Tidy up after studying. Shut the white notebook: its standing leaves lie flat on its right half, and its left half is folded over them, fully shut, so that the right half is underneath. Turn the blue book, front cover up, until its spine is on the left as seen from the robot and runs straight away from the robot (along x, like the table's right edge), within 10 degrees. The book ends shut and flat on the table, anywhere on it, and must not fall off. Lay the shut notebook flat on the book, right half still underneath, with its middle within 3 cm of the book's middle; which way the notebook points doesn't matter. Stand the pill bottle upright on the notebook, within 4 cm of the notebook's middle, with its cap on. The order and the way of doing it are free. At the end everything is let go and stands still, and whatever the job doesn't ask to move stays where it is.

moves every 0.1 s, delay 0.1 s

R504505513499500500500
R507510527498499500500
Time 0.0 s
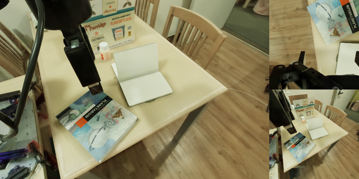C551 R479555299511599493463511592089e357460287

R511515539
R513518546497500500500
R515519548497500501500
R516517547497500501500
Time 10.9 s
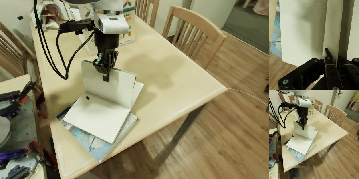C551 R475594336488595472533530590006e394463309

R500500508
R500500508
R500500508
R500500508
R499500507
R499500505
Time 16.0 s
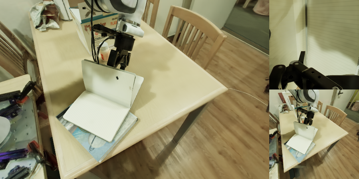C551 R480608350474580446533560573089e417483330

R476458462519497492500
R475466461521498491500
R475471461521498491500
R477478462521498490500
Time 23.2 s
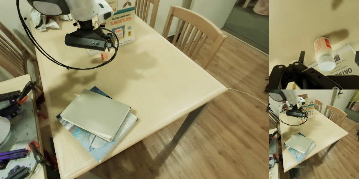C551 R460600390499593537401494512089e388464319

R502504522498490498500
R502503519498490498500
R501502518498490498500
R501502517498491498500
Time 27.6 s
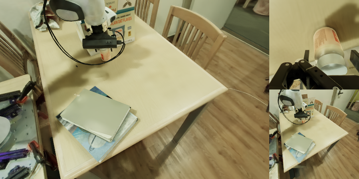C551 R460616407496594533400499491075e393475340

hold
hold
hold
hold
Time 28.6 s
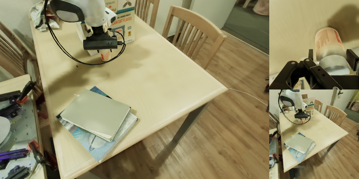C551 R461616407497594534400500490058e393475340

R499488494499501500460
R499476489499501500460
R500471476500504500460
R497469463500506501460
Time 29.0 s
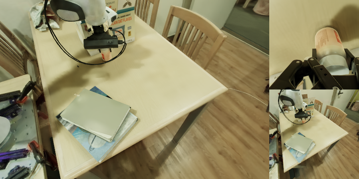C551 R462614406498594534400501491051e393475339

R493473456500507501490
R491476450500508501490
R489477449500508501490
R488478448500508502490
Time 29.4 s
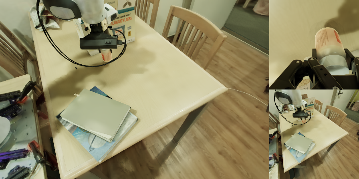C551 R465608395501594534400501498051e391470331

R488482461501506502490
R488482462501506502490
R490482460501507501490
R491482453501508501490
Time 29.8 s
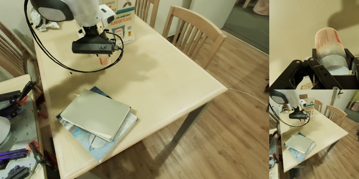C551 R464605383502594533400501504051e389465322

R491484463501506501490
R490484462502506501490
R491484460502507501490
R492484454502508501490
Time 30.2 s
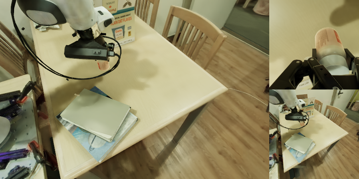C551 R465602372505595532401501511051e387462312

R491486464502506501490
R491486463503506501490
R491486461503506501490
R492486455502507501490
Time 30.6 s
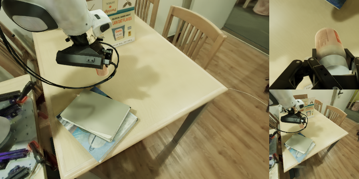C551 R465599360507595532401501517051e385460303

R491488465502506501490
R491488465503507501490
R491489463503507501490
R492490457502508501490
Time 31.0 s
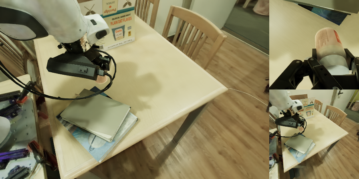C551 R466597348509595531403501524051e382460294

R492491466502506501490
R491491466503506501490
R491492464503506501490
R491493458502507501490
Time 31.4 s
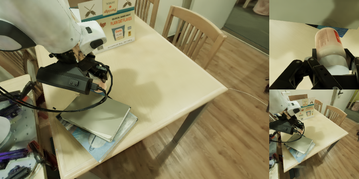C551 R467596337511595530405502530051e378460287

R490493468502505501490
R490494469503505502490
R490494472503505502490
R491495471503505502490e478502487
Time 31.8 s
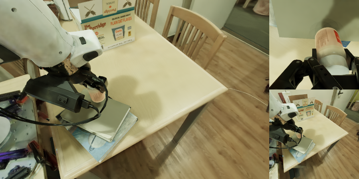C551 R467595325514594530407502536051e373460283

R491496476502504502490e480502489
R490501483502502502490
R490505490
R490508493502499501490
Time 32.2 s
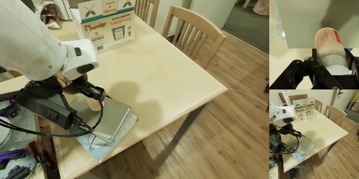C551 R467595317515594530409501542051e371460281

R492507495
R494508498
R495509502
R496511504
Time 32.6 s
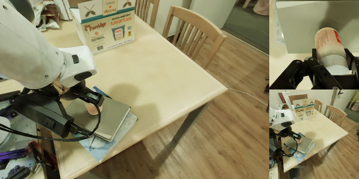C551 R466597315515594530409501542051e371460281

R496512504
R496513503
R497509503
R497506503
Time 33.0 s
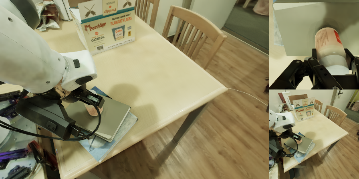C551 R466600315514594530409500542051e374460282

R498503503
R498501503
R498501503
R498501503
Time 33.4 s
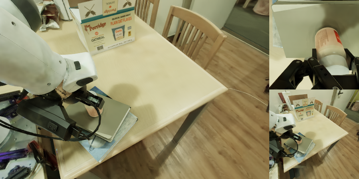C551 R465601315514594530409500542051e375460282

R498500503
R498500503
R498500503
R498500503
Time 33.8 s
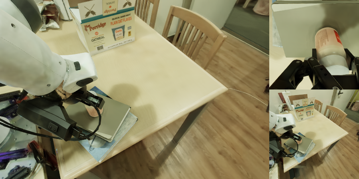C551 R466601315514594531409501541051e376460282

R498500502
R498500501
R498500501
R498500501
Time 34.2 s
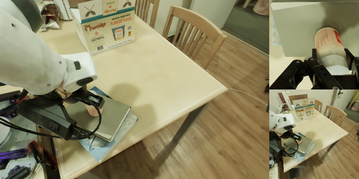C551 R465601316514594531409500541051e376460282

R498500500
R498500500
R498500500
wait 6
R500500499500501500538
R500500499500501500538
R499496498500501500538
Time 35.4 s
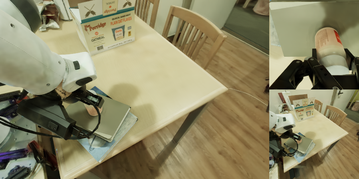C551 R465601316514594531409500541055e375460281

R500492497500501500530
R500476492500501500521
R498462488499500500512
R497451485
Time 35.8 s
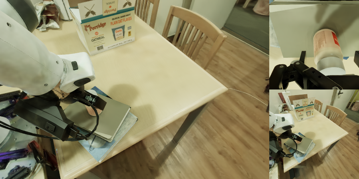C551 R464600315513594531409499541088e372460280

R496445483
R495467476497504500500
R493491469493507502500
R492512467491508504500
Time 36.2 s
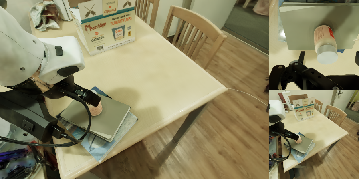C551 R462588309514594531409499542089e357462277

R490526465488508506500
R492531462487508507500
R495531462486508507500
R497533460486509507500
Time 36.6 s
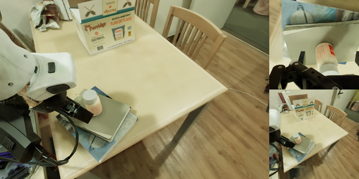C551 R458593300510597524413497549089e357461280

R497533460486509506500
R498532462487508506500
R500524471489506504500
R501520475490505504500
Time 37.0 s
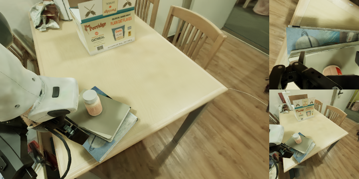C551 R455602290506599514418497557089e365460284

R503517478491504503500
R504515479491504503500
R505514480492503502500
R506512482493503502500
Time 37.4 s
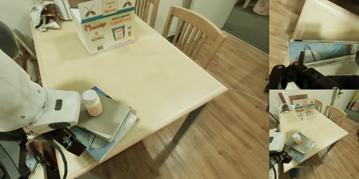C551 R454606285503600508420497560089e370459287

R507510484493502501500
R507509485494502501500
R507508486494502501500
R506508486494502501500
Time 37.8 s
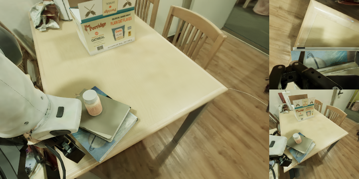C551 R453609282501600505422498563089e374459288

R507507487494501501500
R507505490495501501500
R508504492496500500500
R509503494496500500500
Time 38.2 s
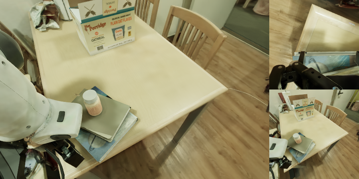C551 R452610280500600503423498564089e376459288

R508502494496500500500
R508502495496500500500
R508502495497500500500
R507502495
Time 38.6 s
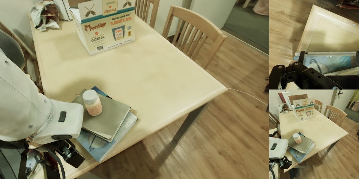C551 R453611280500600502423499564089e377459289

R505502496
R503501498
hold
hold
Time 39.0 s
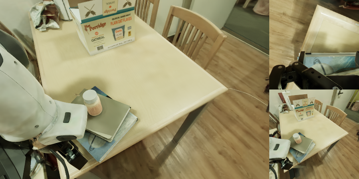C551 R455611278500600500423500564089e379459289

hold
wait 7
R499514501
R499529501
R498533501
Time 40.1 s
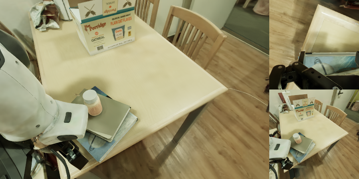C551 R455612279501600500423500564089e381460290

R497539500
R498539499499498501500
R502536501499497501500
R506534504498497501500
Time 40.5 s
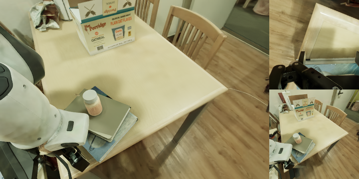C551 R454621279501600502424500565089e392462293

R510525506498497502500
R512518506498497501500
R513511505499496501500
R514507505499496500500
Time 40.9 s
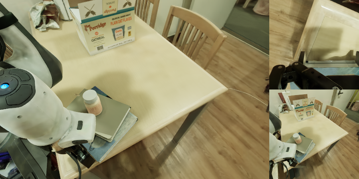C551 R456627282501600500423500564089e401465298

R517505507500494500500
R521504511500491500500
R528503516500487500500
R532504521500485501500
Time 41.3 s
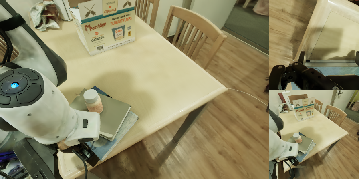C551 R459627282501600500421501561089e403466299

R536504527500482501500
R538505531500480502500
R539505537500478502500
R540505541500476502500
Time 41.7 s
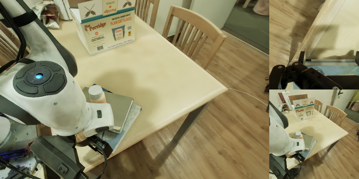C551 R468627287502600500413502549089e406467301

R539506545500475502500
R538507548500475502500
R528508540500480503500
R525509542500480503500
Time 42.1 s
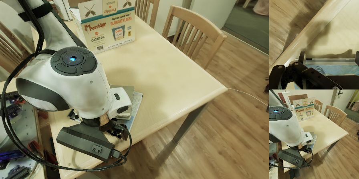C551 R478626297503600500405502530089e410469304

R525509544500478503500
R520508539500481503500
R519508544500480503500
R518508548499479503500
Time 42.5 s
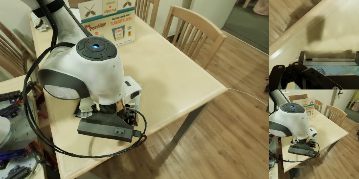C551 R486626305502600500401502514089e413472307

R514509543499481503500
R513509548500480503500
R512509551500478503500
R509509545500481503500
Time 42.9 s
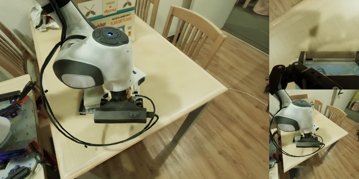C551 R491626315503600500400503498089e415473310

R507510549500480503500
R505510552499479503500
R503510546499482503500
R500510550499480503500e510512514
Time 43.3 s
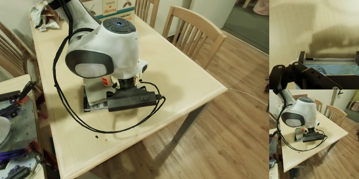C551 R495626326503600500402503481089e416475313

R499510554499478503500e510512514
R497510546500482504500
R494511549500481504500
R493512551500479504500
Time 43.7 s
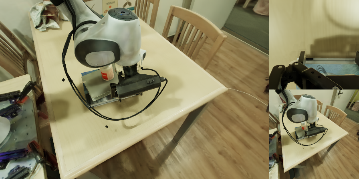C551 R496625337504600500406503465089e417477315

R492512544500482504500
R490512539499484504500
R489512534499486504500
R493509514499492504500
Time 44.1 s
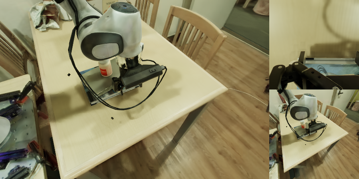C551 R497625346503600501412503453089e418478317

R498506497499497504500
R511491495499499504500
R525477498499499503500
R536463502500498503500
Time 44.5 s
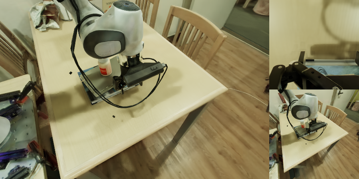C551 R498624347502600500413502451089e418478317

R540455506500498503500
R526468506500498503500
R513484505500498503500
R500500503500497503500
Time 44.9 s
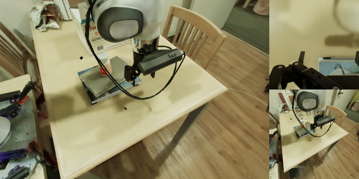C551 R510611348503600500413503452089e418477315

R495508502500497504500
R494509502500497504500
R494509502500498503500
R496508503500498502500
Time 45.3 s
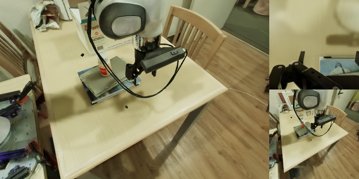C551 R510610348502600500413502451089e418477315

R498506504
R499503504
R500500504
R501499504
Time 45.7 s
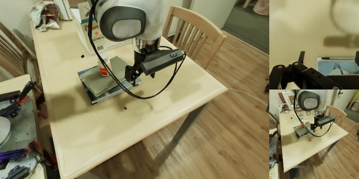C551 R509612348500600500414500449089e419478316

R501499502
hold
hold
hold
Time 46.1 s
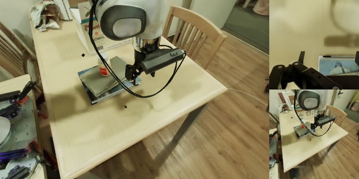C551 R509612349500600500414500449089e419478316

hold
hold
hold
hold
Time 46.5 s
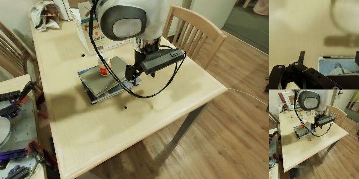C551 R510612348500600500414500449089e419478316

hold
hold
hold
hold
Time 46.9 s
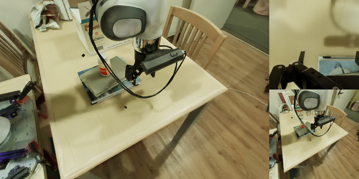C551 R510612348500600500414500449089e419478316

hold
hold
hold
hold
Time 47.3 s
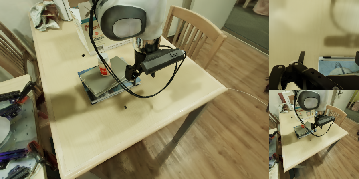C551 R510612348500600500414500449089e419478316

hold
hold
